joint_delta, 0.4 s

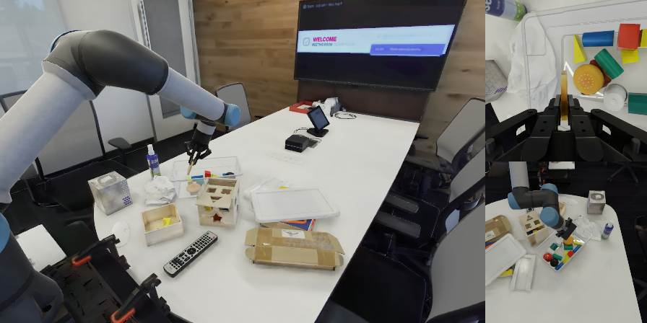R joints -174 -37 68 -103 -72 -44, 675 288 166, -31 28 -91, 67 -61 -42, 8. Camera 65 -487 651, 70 55 -46, 62 -79 -1

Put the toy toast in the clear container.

R505514497491503504492
